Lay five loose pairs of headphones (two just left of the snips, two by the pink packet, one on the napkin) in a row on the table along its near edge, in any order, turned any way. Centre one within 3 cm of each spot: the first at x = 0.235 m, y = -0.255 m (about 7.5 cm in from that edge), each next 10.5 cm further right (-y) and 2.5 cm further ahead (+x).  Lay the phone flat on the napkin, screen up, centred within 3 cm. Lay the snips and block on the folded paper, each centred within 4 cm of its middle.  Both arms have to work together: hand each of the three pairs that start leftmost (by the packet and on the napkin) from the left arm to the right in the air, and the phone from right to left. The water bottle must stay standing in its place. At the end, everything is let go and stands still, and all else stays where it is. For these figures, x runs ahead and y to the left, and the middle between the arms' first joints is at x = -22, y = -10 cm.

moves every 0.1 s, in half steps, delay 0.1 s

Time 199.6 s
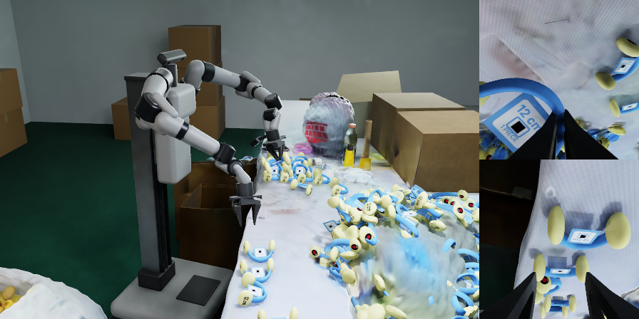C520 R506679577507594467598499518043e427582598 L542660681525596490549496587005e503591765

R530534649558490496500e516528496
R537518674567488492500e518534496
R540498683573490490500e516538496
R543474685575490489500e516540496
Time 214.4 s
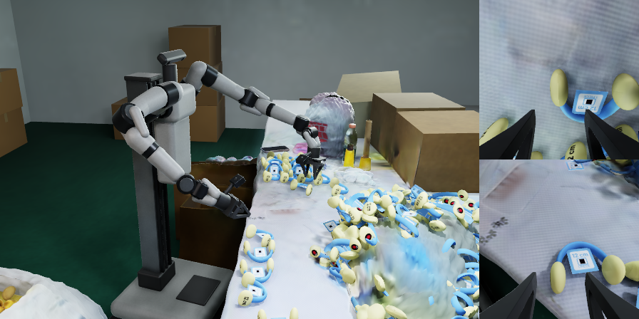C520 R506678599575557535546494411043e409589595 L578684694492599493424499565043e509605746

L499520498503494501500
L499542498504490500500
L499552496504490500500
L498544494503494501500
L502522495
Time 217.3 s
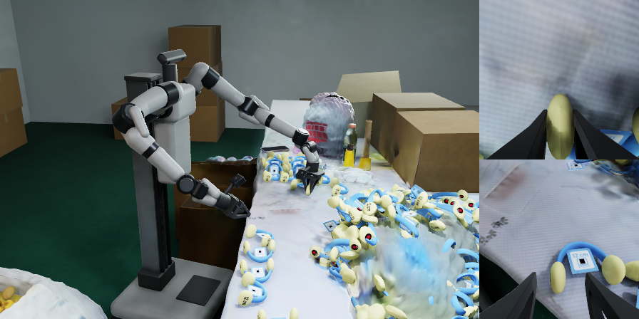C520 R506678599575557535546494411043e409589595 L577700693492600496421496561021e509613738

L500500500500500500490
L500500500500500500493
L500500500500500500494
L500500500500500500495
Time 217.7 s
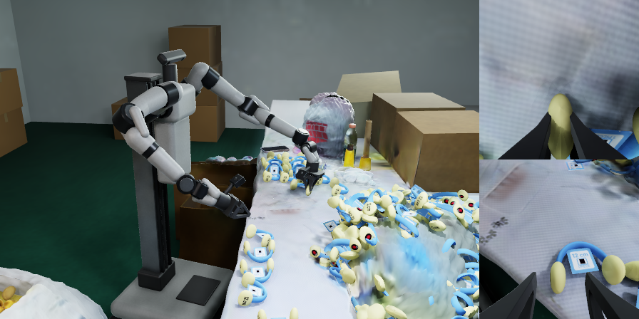C520 R506678599575557535546494411043e409589595 L577700693492600496421496561013e509613738

L500500500500500500495
L500478500500500500505
L500458500
L491434486
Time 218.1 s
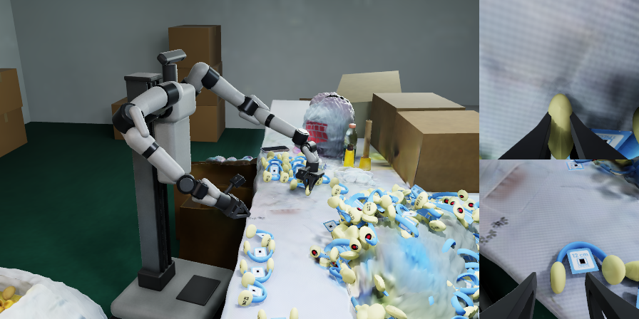C520 R506678599575557535546494411043e409589595 L577699694491599495420495560013e509612739

L487412471
L485418465
L484438474
L488470490
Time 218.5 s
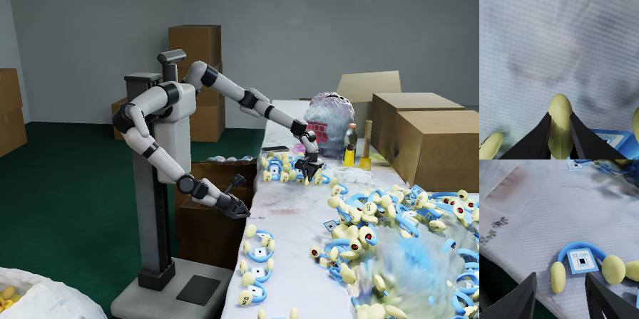C520 R506678599575557535546494411043e409589595 L575685689492600495420497560013e509606744

L492488495
L490498497
L490498495
L492498495
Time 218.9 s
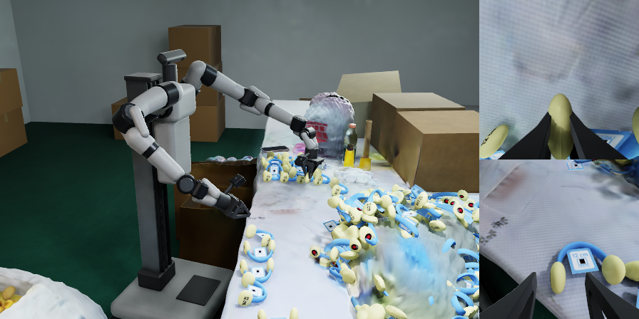C520 R506678599575557535546494411043e409589595 L575683689493600495420497560013e509604745

L491496493
L493496494
L497498497
L500500500
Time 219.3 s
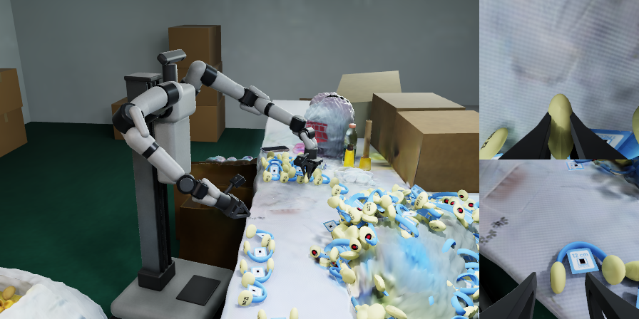C520 R506678599575557535546494411043e409589595 L574683688492600495420497561013e509604745

hold
L500492489497498497500e501496502
L499474462489494493500e500488500
L494450427479490491500e501476497
L492422398473486484500e502462495
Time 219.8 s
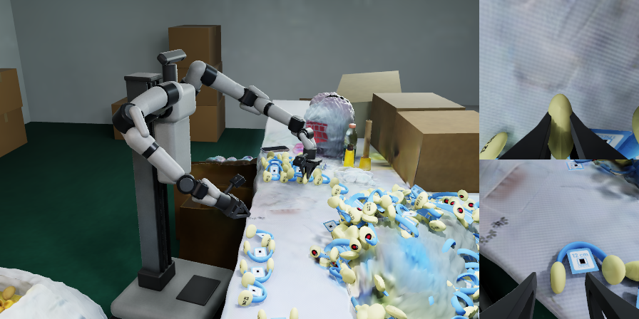C520 R506678599575557535546494411043e409589595 L572681684493599491418499557013e509603746

L480408390472484483500e500450494
L462412399475482486500e498446494
L449424421483480489500e497446497
L442438447490478491500e495448498
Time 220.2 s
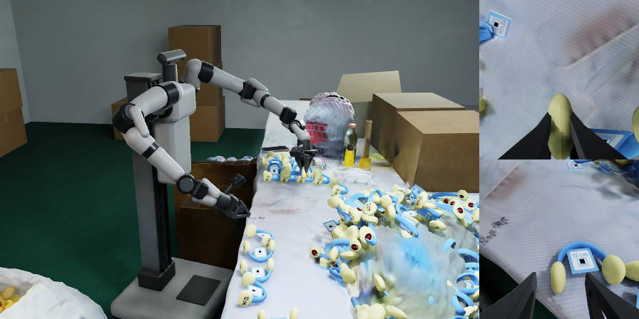C520 R506678599575557535546494411043e409589595 L565666664504596473412516544013e509594745

L437452468497480492500e494450500
L440466488502484493500e492458501
L453478500504488494500e492466501
L474486505503494497500e494478502
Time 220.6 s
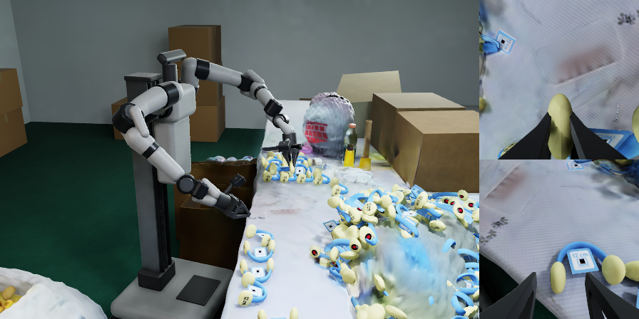C520 R506678599575557535546494411043e409589595 L552658658511596473407519532013e508586744

L495492504e498490501
L505494502
hold
hold
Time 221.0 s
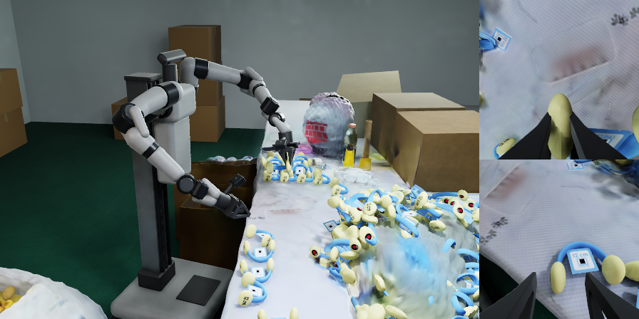C520 R506678599575557535546494411043e409589595 L550657659512596474407520531013e508583745

hold
hold
R518490536499490498500e506504500
R561464629496470489500e527512498
R599422732492446473500e553520499
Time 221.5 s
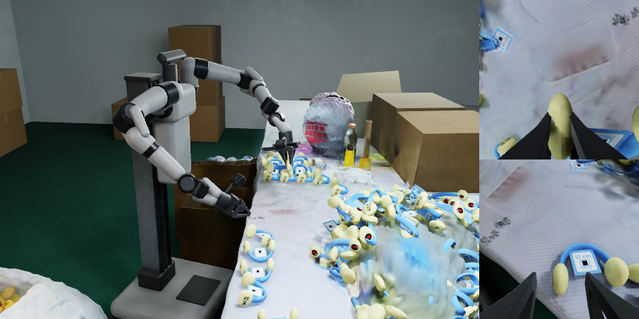C520 R507678604573557537550493413043e410589595 L550657659512596474407520531013e508583745

R579432678497460475500e542518499
R564412679491458471500e550512503
R542414681480456469500e555504505
R534404694491456469500e556506507
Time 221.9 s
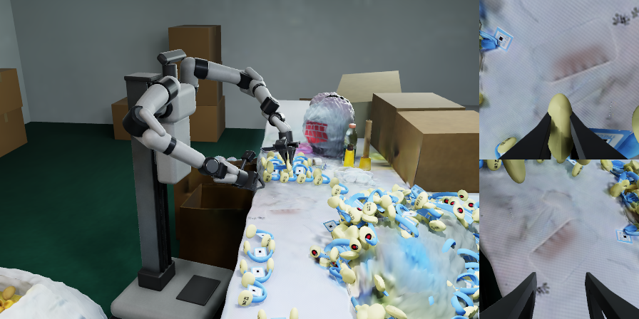C520 R520665641566550556572478434043e418592595 L550657659512596474407520531013e508583745

R521442592497480482500e529502504
R508498499
R501510487
R500506494
